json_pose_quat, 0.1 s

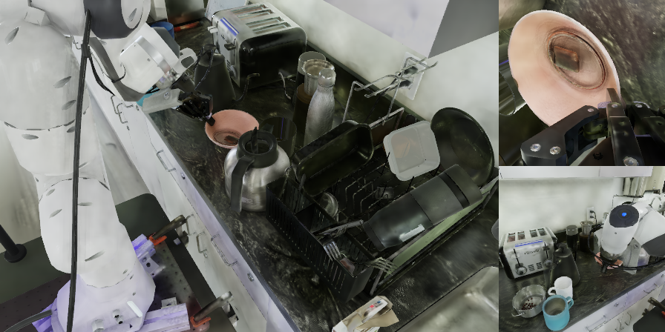R 393 299 75, 45 -28 -85, -47 73 -49, 6. Camera 21 -498 775, 38 59 -71, 85 -53 0
{"arm": {"position": [0.393, 0.299, 0.075], "rotation": [0.177, -0.299, 0.913, -0.212], "gripper": 0.006}}

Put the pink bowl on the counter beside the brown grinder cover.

{"arm": {"position": [0.391, 0.294, 0.056], "rotation": [0.139, -0.296, 0.924, -0.199], "gripper": 0.000}}
